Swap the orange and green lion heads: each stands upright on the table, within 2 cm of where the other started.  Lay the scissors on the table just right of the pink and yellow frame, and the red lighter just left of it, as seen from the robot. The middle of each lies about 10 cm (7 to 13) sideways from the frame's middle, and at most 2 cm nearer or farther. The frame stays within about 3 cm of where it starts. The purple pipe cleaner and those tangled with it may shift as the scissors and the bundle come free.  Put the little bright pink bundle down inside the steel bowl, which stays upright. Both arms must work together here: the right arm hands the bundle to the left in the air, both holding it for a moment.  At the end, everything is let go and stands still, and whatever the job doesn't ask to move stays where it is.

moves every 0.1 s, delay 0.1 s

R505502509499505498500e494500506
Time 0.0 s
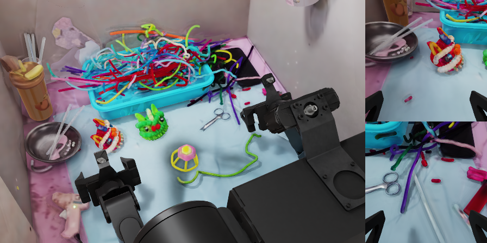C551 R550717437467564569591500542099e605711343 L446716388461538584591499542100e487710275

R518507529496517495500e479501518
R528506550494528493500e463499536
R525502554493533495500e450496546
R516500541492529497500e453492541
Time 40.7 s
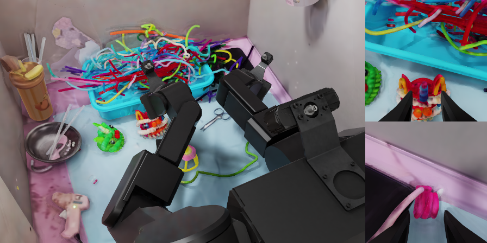C551 R559730470548569554573503432040e570694384 L475708435463574556583499556032e465687343

R509502504 L493493501
R509502504 L493493501
R508502502 L494494502
R507502502 L496494502
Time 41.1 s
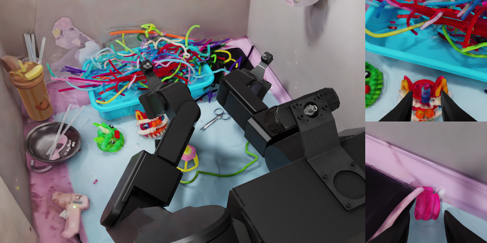C551 R559730470548569555573503432040e570694384 L474708435463574556583499556032e464687343

R507502502 L498495502
R507502502 L498497501
R507502502
R507502502
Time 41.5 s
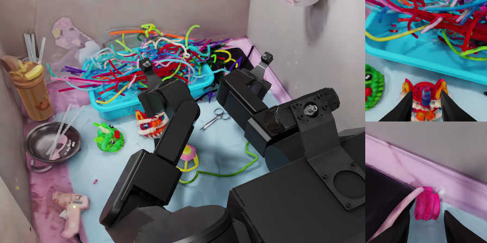C551 R559730470548569555573503432040e570694384 L474707435462573557583499556032e464686343

R507502502
R507502502
R507502502
R507502502
R507502502
R507503502
R507502502
R507502501
R507502501
R507502501
R507501502
R507501503500501500495
R507501503500501500495
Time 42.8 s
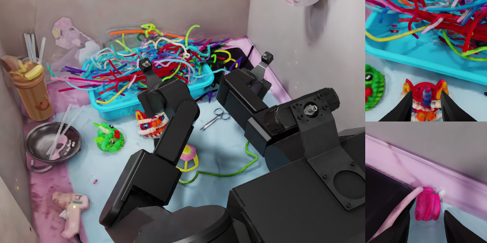C551 R559730471548569555573504432039e570694384 L474707435462573557583499556032e464686343

R507502502500501500493
R506502502
R506502501
R505502501
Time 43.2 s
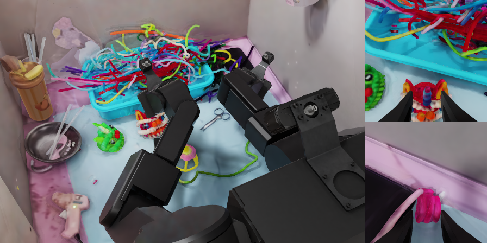C551 R559730471547569555573504432032e570694385 L474707435462573557583499556032e464686343

R505502501499500499495
R505502501499500499495
R505501501500500499490
R504500501500500499490
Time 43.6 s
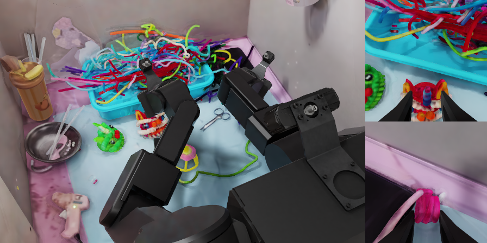C551 R560730471547569554573504432029e570693385 L474707435462573557583499556032e464686343

R504500501500500499495
R504500501500500499495
R504498497501500498495
R504495493502500497505
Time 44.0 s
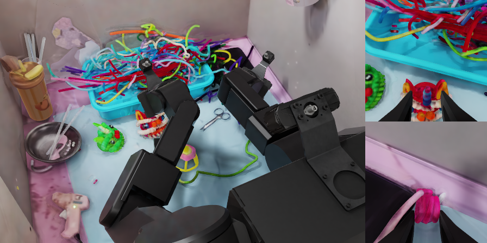C551 R560730471547570554573504432029e570694384 L474707435462573557583499556032e464686343

R504488489504500497500
R500481486505500497500
R498472491506499498500
R496467497506499499500
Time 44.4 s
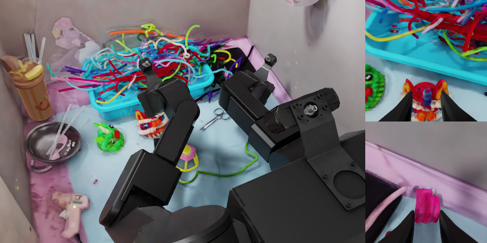C551 R561727466551567554572501431029e573696383 L474707435462573557583499556032e464686343

R498475501505499499500e501502498
R497488502503499500500e496502495
R495497496
R491498496
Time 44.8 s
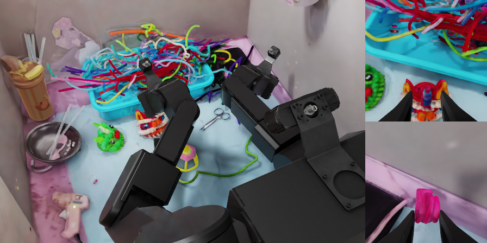C551 R564721467553564556572501431029e575696383 L474707435462573557583499556032e464686343

R490497497
R490497496
R491497497
R494498498
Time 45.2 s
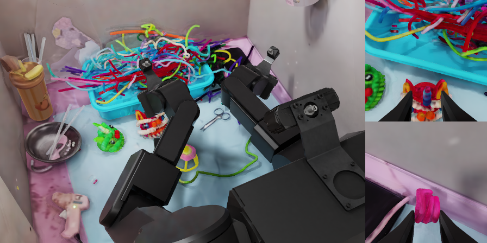C551 R562720467551564557572503431029e574696382 L474707435462573557583499556032e464686343

R498499499
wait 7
R494498496503495499500 L501498499500502499509
R487495492506491499500 L501496498501505498509
R480494486509487499500 L500495496502507496505
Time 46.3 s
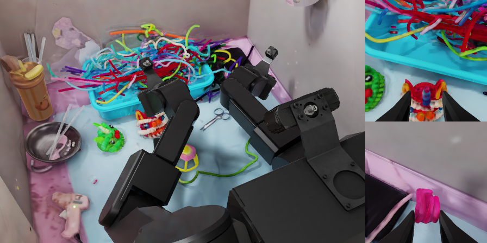C551 R560719465549561562576505435029e575698379 L474705436465573559585498553040e463686342

R475491485511484499500 L500496494502508495500
R473489484511483500500 L502497492501509495500
R474488483511483500500 L504500491501509494500
R474488484511483500500 L504500491501510494500
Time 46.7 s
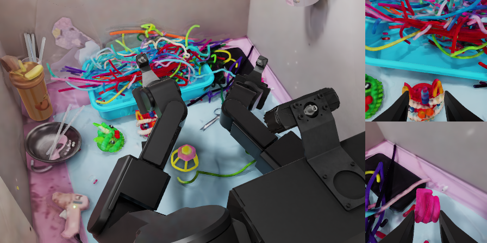C551 R550716459533548581589511457029e578704369 L474701435478572565591491541040e457686337

R475488484511483500500 L503499490501510494500
R477488485510484499500 L502498490502509494500
R479488485511484498500e522505492 L502498491502510494500
R480489486511483498500e525503495 L503499491501510494500
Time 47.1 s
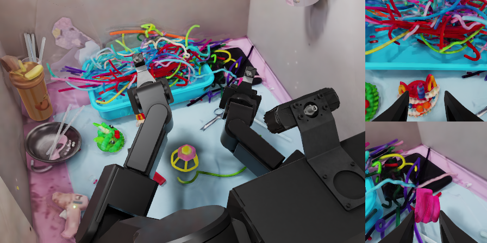C551 R537711452512536593597516481029e583708361 L476698433494571570595483525040e452686332

R484489488512483496500 L501498491501509494500
R483491486511484498500 L502498492501509494500
R479492485510484499500 L501500491501508495500
R477494484509485500500 L501502492500508495500
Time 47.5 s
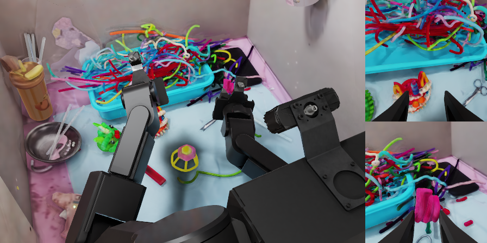C551 R526707445489520597599515508028e590709357 L476695431509568572596476511040e448686328

R475496485508487501500 L502502492500507496500
R480498488506490501500 L500503494500504497500
R479499487505490502500 L502503493500505496500
R475499485506488503500 L503503493500507495500
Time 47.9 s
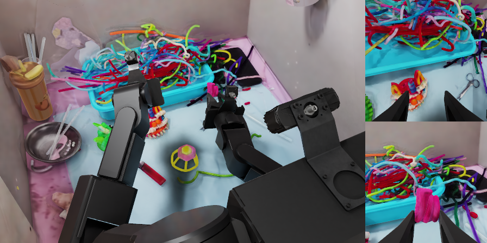C551 R516704440473508596595517526028e591710356 L477693430519566573596472501040e445685325

R479502487504490502500 L501504493499505497500
R482504489503492501500 L500504494499505496500
R479503489504491502500 L503502494500508495500
R478506488503491501500 L498503494500507495500
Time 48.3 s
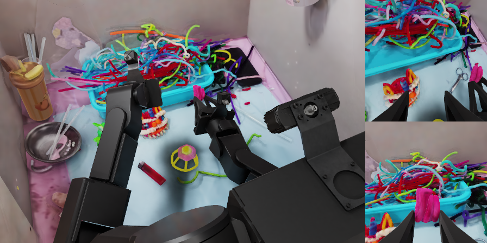C551 R506701434459498591589520541028e591710355 L479690428530563571594468489040e443684323

R482508490502492499500 L496504493500507494500
R485507493502493500500 L496507494499508494500
R487506495502494500500 L495508494499508494500
R489506497502496499500 L494511496498507494500
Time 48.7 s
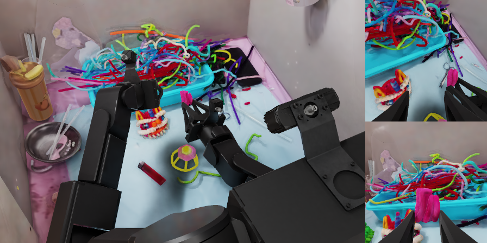C551 R499701429450494586584520550028e591710355 L480688425545558568589461474040e440683320

R489505497502496500500 L494512496498507493500
R489505497501496500500 L494513497497508493500
R488504497501496500500e499497511 L492512497497508493500
R487502497502495501500e499497513 L491511498498507493500e500499501
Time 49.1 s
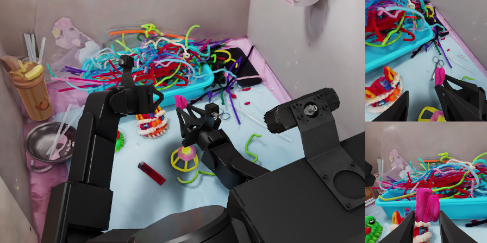C551 R495702426446491584581521555028e591710356 L480690423560553560580453461040e439682319

R487500499504495500500 L492511498498507493500e501500502
R490501501503496499500 L495511499498507492500
R489503500502496499500 L497511500498507493500
R490502500502496500500 L498509501498506493500
